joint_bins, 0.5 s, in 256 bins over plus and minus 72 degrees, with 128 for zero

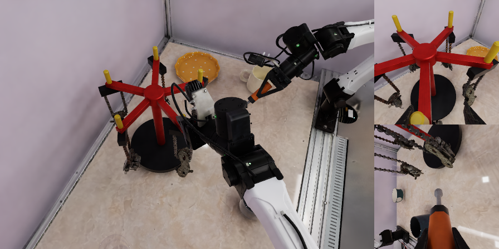R joints 30 62 52 -30 -17 50, 258 -190 219, 48 62 -62, 1 -71 -70, 24. L joints -46 99 97 -22 -12 -4, 397 49 331, 77 -49 -41, -54 -84 -2, 55. Camera 242 413 885, 23 -50 -83, -91 -41 0

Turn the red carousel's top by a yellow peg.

128 128 128 128 128 128 0 116 147 154 116 105 117 147
